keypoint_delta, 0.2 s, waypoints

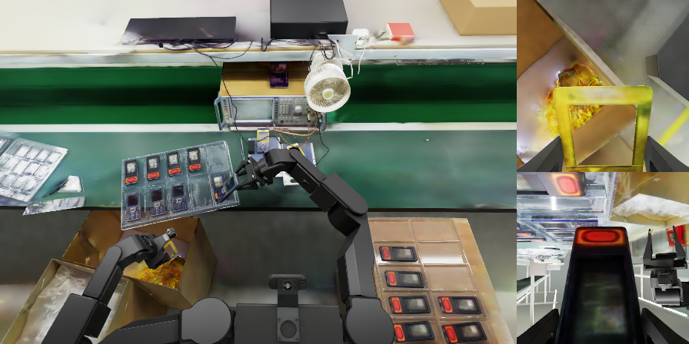R -103 960 612, -85 48 -21, 24 0 -97, 53. L -365 1087 393, 23 95 23, 60 5 -80, 53. Camera 1860, -2 83 56, 100 3 0

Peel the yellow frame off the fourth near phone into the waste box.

R500500500502500489497500511 L494527492485504496489504488
